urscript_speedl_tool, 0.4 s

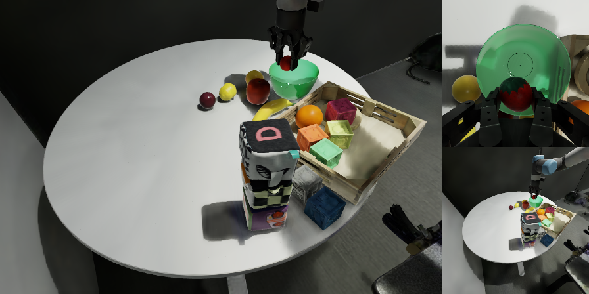R 158 428 748, 1 100 0, 68 -1 -73, 39. Camera 547, -6 72 70, 100 8 0

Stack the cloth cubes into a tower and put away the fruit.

speedl(in_tool([0.023, 0.005, 0.134, 0.00, -0.01, 0.10]), a=5)
rq_move(255)
